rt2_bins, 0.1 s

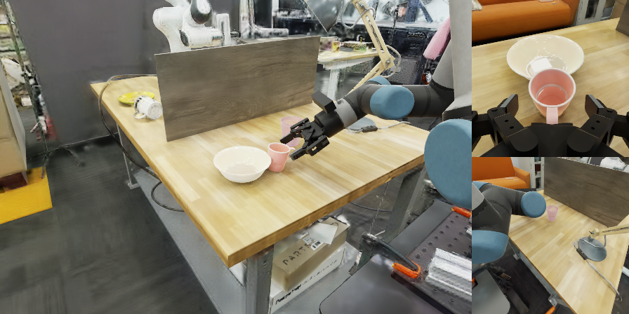R 518 40 63, 39 75 -54, 89 -46 0, 85. Camera 26 574 441, 71 -51 -49, -59 -81 -2

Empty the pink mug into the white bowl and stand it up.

0 130 131 125 128 128 128 0
